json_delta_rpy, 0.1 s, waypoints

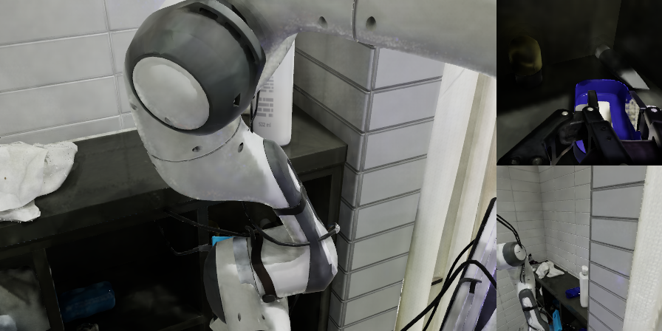R 456 -295 51, 45 -82 -34, -87 -49 1, 34. Camera 73 412 738, 43 -75 -51, -87 -50 0

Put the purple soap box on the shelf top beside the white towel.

{"arm": {"position": {"x": 1.1, "y": -0.4, "z": 0.6}, "rotation": {"roll": 0.0, "pitch": -0.3, "yaw": 0.3}}}
